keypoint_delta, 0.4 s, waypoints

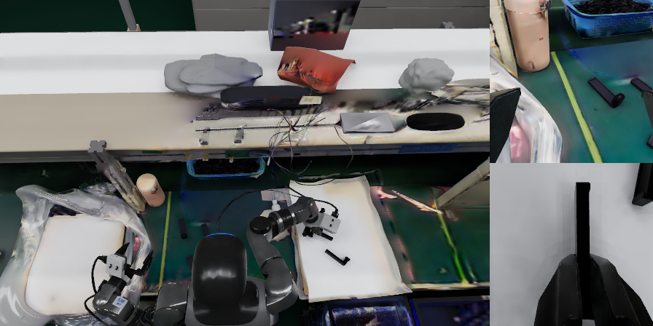R 282 1049 336, 45 86 -24, -47 0 -89, 7. L -318 952 248, 31 27 91, 95 -7 -30, 82. Camera 1101, 1 86 51, 100 -1 0

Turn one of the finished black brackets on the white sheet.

R500508498494502495500502507 L500500500
